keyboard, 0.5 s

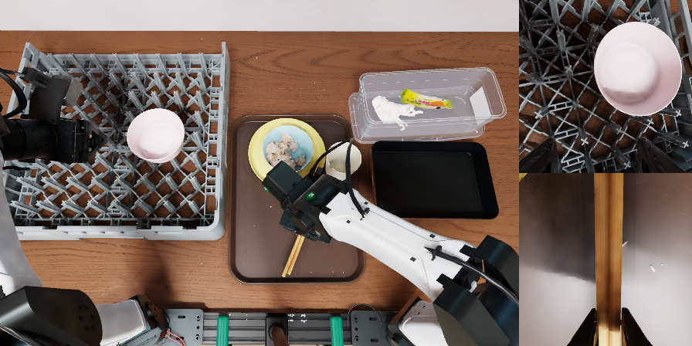R 99 748 146, 4 100 7, 92 -1 -39, 13. L -302 556 263, 28 86 42, 95 -20 -23, 50. Camera 793, 0 94 33, 100 0 0

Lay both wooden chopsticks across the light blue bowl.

R> a11 r65 w42 k2 q5 l2 x13
